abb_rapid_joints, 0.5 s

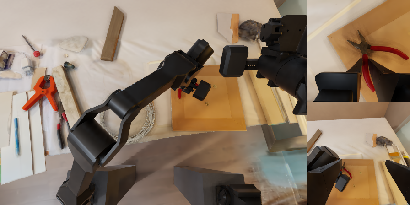R joints 0 71 74 -44 0 -1, 356 -224 277, 76 1 -65, 3 -100 1, 86. L joints -42 127 100 -43 -4 -11, 386 -98 37, 30 -18 -94, -50 -87 0, 9. Camera 106 3 626, 33 1 -95, 2 -100 0
T_ROB_R: MoveAbsJ [0.5,70.6,74.4,-44.3,-0.3,-0.9], vmax, fine, tool0;
T_ROB_R: g_MoveTo 85.9;
T_ROB_L: MoveAbsJ [-41.9,127.3,100.5,-43.2,-4.0,-10.8], vmax, fine, tool0;
T_ROB_L: g_MoveTo 9.3;

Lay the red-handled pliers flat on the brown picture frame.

T_ROB_R: g_MoveTo 86.0;
T_ROB_L: MoveAbsJ [-41.9,127.7,98.8,-41.0,-3.8,-10.8], vmax, fine, tool0;
T_ROB_L: g_MoveTo 0.0;
